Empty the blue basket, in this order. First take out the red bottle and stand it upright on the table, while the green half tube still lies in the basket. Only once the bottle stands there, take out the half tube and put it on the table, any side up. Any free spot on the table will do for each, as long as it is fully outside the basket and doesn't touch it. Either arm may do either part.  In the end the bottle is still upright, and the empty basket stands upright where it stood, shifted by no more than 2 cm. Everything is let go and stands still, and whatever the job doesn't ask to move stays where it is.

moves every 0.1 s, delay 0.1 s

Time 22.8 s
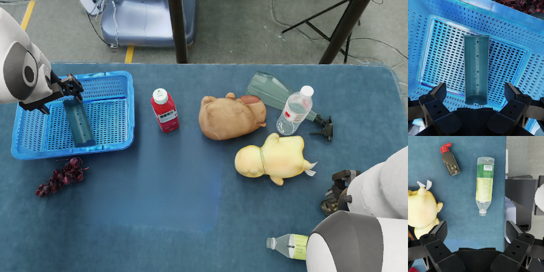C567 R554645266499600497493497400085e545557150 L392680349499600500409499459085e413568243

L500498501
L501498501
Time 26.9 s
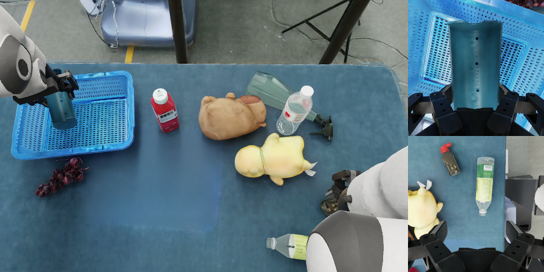C567 R554645266499600497493497400085e545557150 L391677351500600501408500460054e412568243

L502497491
L501497492
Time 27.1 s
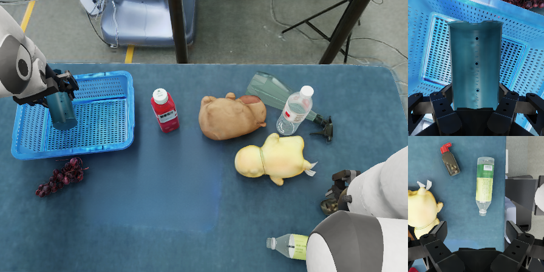C567 R554645266499600497493497400085e545557150 L391677351500600500408500460054e412568243

L501496494
L501496495
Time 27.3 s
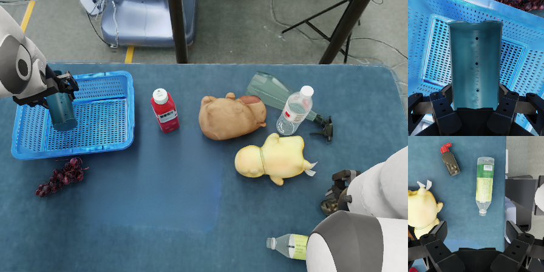C567 R554645266499600497493497400085e545557150 L391677350500600500408500460054e412568243

L501495496
L501496497
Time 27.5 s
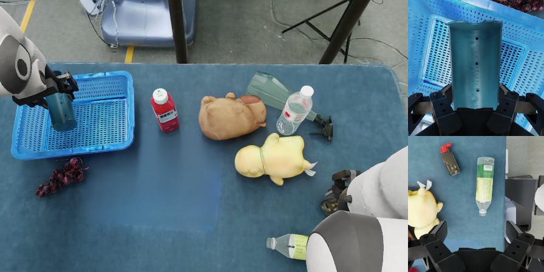C567 R554645266499600497493497400085e545557150 L391677350500600500409500460054e412568242

L501498497
L500500497
